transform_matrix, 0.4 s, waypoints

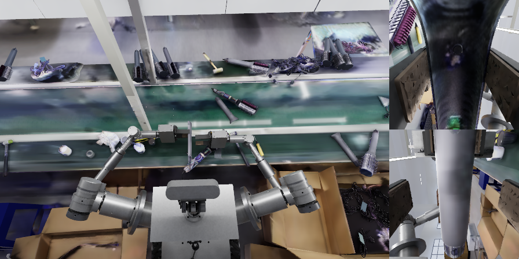R 369 -32 200, 0 100 -1, 0 -1 -100, 75. L 414 25 200, -1 -100 0, 1 0 100, 44. Camera -130 -6 1287, 46 -1 -89, -3 -100 -1
right matrix: 1.000 0.002 0.004 0.369 -0.004 -0.009 1.000 -0.032 0.002 -1.000 -0.009 0.200; gripper: 0.075
left matrix: 1.000 0.007 -0.009 0.414 -0.009 -0.005 -1.000 0.025 -0.007 1.000 -0.005 0.200; gripper: 0.044

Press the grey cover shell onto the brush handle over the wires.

right matrix: 1.000 0.000 0.005 0.363 -0.005 -0.001 1.000 -0.013 0.000 -1.000 -0.001 0.198; gripper: 0.066
left matrix: 1.000 0.006 -0.009 0.414 -0.009 -0.005 -1.000 0.025 -0.006 1.000 -0.005 0.200; gripper: 0.037
